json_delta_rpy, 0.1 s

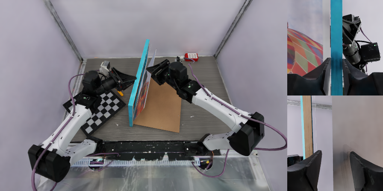R 351 -11 292, 82 49 -31, -9 -42 -90, 49. L 280 78 327, 59 -80 -10, -2 -14 99, 20. Camera -116 16 856, 50 2 -87, 0 -100 -2

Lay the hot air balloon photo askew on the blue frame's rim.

{"right": {"position": {"x": -2.5, "y": -4.8, "z": -4.9}, "rotation": {"roll": -1.4, "pitch": 0.5, "yaw": 0.4}, "grip": 0.56}, "left": {"position": {"x": 0.5, "y": 0.0, "z": 0.0}, "grip": 0.00}}
